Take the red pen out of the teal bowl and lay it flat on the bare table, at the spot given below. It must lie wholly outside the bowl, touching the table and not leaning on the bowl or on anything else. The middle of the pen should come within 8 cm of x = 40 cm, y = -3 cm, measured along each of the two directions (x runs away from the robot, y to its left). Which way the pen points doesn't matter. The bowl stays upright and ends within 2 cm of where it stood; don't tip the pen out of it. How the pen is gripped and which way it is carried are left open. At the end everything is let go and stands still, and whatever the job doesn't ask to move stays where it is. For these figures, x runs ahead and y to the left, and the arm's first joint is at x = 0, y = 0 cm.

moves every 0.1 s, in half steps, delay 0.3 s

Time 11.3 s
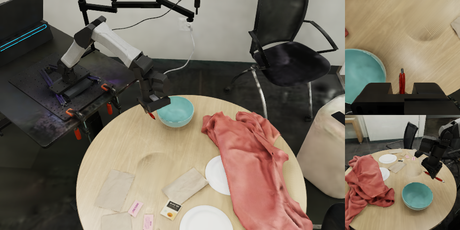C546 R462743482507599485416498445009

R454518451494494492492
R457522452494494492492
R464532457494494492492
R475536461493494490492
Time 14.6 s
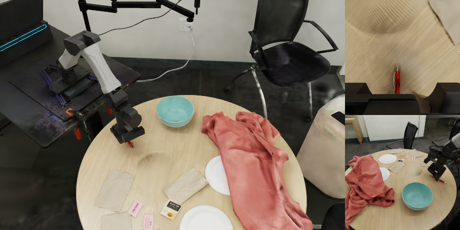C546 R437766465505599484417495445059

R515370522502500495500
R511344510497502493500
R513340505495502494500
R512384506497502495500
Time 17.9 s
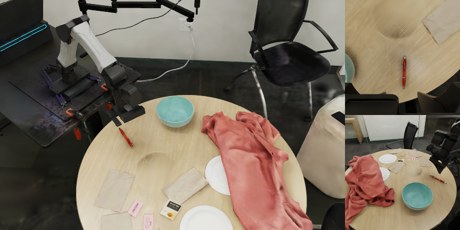C546 R441742470510598486418500443075

done
